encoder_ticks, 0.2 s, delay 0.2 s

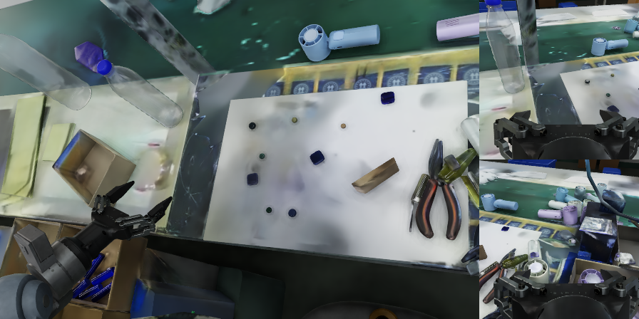R joints -116 70 70 136 25 -29 -30, 310 -333 129, 80 20 -57, 27 -96 3, 103. L joints 109 -81 -73 -136 -14 34 43, 303 325 118, 79 -21 -57, -25 -97 1, 103. Camera 148 -204 718, 30 48 -82, 17 -88 -45
725,2846,2849,3596,2333,1715,1709,103,3288,1125,1221,498,1887,2436,2542,103

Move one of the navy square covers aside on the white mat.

758,2735,2806,3611,2322,1655,1679,85,3288,1125,1221,498,1887,2436,2542,103
